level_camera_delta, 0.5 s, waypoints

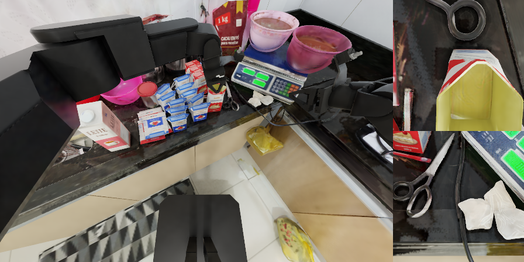R 322 297 310, -37 57 73, 90 2 44, 51. L 75 362 425, 23 97 6, 15 2 -99, 71. Base. Camera 503, 0 87 50, 100 0 0

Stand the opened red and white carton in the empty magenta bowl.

R500499501501498500501 L502526500500500500491 B500500500
